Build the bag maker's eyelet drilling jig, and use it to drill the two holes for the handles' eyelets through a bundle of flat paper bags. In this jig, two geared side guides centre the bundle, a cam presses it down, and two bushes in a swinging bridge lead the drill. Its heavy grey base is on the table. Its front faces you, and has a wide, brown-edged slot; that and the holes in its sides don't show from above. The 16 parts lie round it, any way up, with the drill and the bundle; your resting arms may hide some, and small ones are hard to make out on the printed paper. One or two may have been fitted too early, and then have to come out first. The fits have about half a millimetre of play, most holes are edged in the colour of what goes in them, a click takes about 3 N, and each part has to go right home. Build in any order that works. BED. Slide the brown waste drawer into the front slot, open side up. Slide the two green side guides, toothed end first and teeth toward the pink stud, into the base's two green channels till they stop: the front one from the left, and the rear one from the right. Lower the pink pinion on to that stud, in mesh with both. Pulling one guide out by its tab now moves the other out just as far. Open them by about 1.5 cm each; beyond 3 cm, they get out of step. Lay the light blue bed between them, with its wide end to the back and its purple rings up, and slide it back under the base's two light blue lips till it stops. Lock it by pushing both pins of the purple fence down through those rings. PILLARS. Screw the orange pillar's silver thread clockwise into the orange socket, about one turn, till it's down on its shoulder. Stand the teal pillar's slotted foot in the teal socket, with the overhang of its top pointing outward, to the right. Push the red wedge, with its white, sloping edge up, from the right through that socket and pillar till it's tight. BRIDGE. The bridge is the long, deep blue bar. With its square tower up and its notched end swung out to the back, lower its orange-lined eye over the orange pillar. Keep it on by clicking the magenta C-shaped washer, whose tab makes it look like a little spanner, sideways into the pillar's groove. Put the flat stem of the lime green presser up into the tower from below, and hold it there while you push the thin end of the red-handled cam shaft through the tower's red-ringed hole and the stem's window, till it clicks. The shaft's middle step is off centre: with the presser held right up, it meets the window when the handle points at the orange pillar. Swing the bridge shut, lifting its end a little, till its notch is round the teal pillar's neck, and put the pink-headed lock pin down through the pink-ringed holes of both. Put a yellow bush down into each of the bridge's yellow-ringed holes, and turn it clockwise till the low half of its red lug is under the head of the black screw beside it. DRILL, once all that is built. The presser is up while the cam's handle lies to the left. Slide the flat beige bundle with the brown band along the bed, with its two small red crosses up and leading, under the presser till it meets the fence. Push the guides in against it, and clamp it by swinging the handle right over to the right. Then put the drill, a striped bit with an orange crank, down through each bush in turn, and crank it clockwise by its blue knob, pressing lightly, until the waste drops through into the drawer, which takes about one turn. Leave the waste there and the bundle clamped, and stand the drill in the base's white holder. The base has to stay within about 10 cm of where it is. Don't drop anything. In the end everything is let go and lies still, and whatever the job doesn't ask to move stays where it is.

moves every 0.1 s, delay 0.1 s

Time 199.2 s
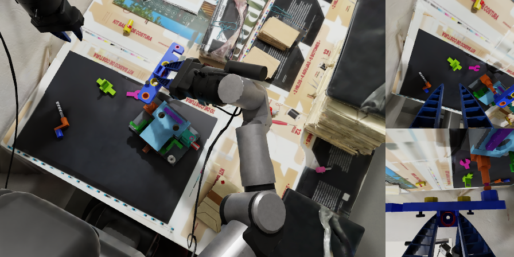C578 R480701337429557542449499414032e534658241 L424688353506600494600494507027e381617307

R500498502
hold
hold
hold
hold
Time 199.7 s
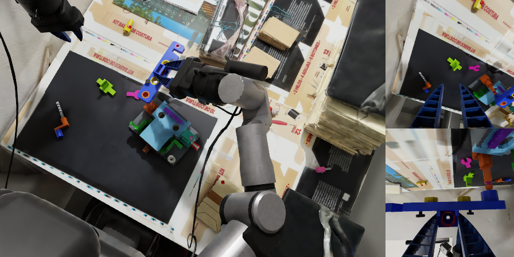C578 R480700337429557542449500414032e534658241 L424688353506600494600494507027e381617307

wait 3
R500501498
R500502497501499501490
R501504498
R502506499
R500506499
R500506499
